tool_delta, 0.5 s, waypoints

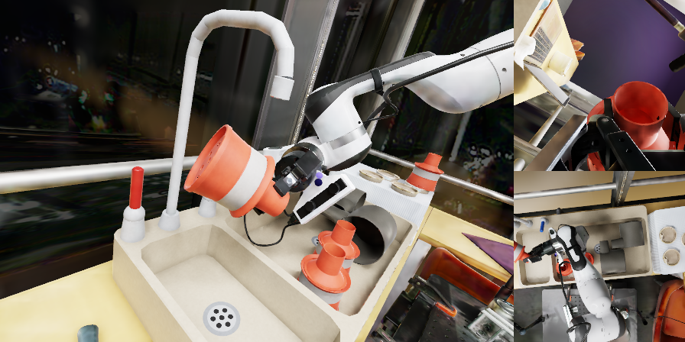R 58 161 339, -41 6 -91, 44 -86 -26, 47. Camera 428, 8 34 94, 97 -23 0

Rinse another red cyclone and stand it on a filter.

R493493486490491402459
